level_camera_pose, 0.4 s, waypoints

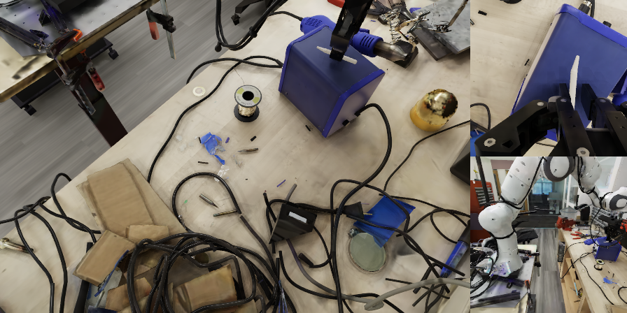R 177 396 404, -1 100 0, 48 0 88, 19. Camera 555, 0 89 45, 100 0 0
R544599351499600500548500588019

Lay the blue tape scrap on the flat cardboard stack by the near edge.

R536591345500600500548500588020
